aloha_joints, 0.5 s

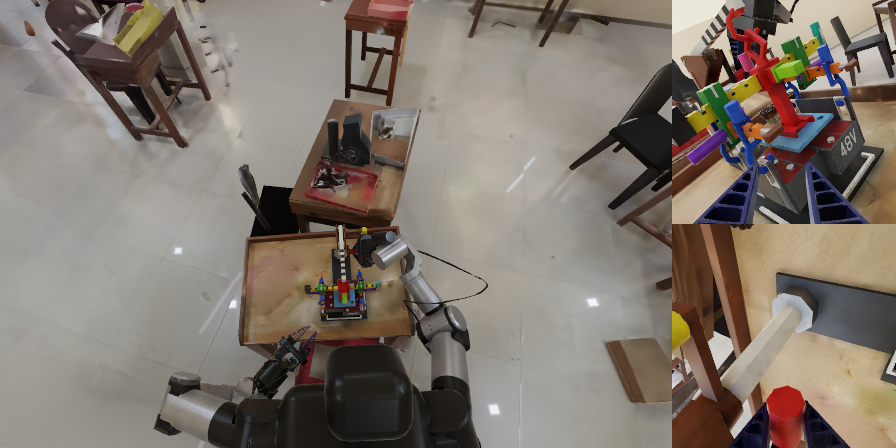R joints -64 -28 26 -70 -51 73 28, 576 -56 195, 43 30 -85, -89 -1 -45, 21. L joints -29 68 -98 -109 -110 65 -36, 285 119 169, 70 -71 5, -65 -66 -38, 32. Camera 51 19 1338, 50 -1 -87, -4 -100 -2
[-0.510, 1.194, -1.711, -1.897, -1.921, 1.130, -0.632, 0.31, -1.113, -0.482, 0.447, -1.214, -0.890, 1.273, 0.486, 0.21]

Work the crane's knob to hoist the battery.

[-0.510, 1.194, -1.711, -1.897, -1.921, 1.130, -0.632, 0.32, -1.116, -0.482, 0.446, -1.204, -0.892, 1.273, 0.481, 0.37]
